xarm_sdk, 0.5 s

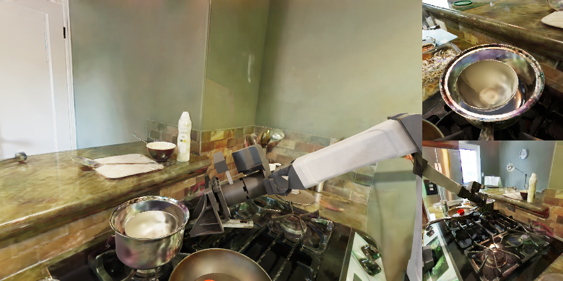R 449 147 127, 68 61 -41, 65 -76 -4, 74. Camera 150 488 432, 61 -77 -20, -77 -64 8
arm.set_servo_cartesian([449.1, 147.2, 127.4, -174.3, -65.6, 35.7])
arm.set_gripper_position(850)

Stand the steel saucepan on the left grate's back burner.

arm.set_servo_cartesian([437.3, 136.1, 177.2, -174.5, -62.9, 34.4])
